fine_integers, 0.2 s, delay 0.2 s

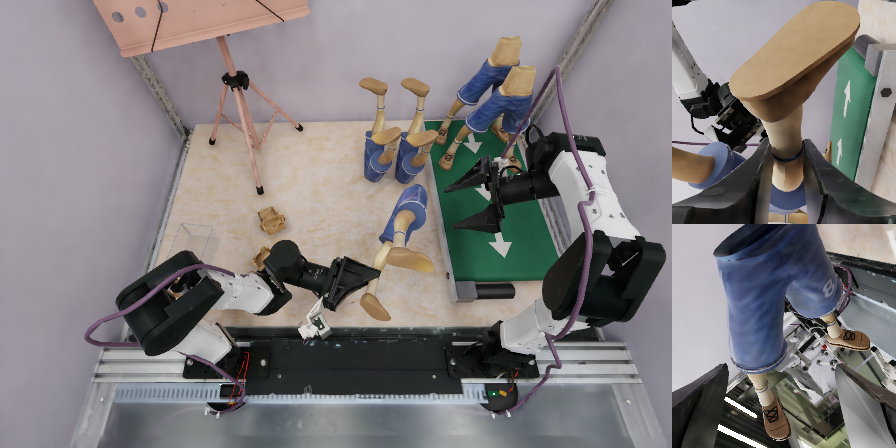R 263 -202 261, 12 87 -47, -60 -32 -74, 80. L 140 -33 182, -32 -95 2, 2 -2 -100, 20. Camera -117 19 860, 50 3 -87, 0 -100 -4
26297,-20220,26102,-19448,7235,2755,8050,13992,-3295,18202,-3603,-20350,20754,2049

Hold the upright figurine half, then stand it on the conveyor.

26290,-20219,26104,-19448,7236,2760,8012,14083,-3279,17737,-3338,-20456,20616,0
